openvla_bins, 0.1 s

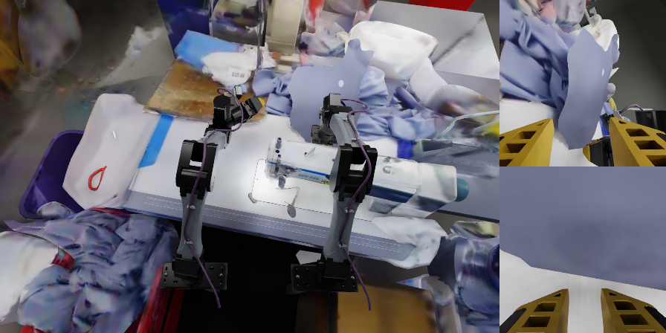R 282 -97 1088, 1 28 96, 99 14 -5, 22. L 35 -235 1038, 79 -47 40, 35 -18 -92, 42. Camera 1045, 1 -46 -89

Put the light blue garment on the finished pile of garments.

128 127 127 128 128 128 61 124 127 124 127 127 129 118
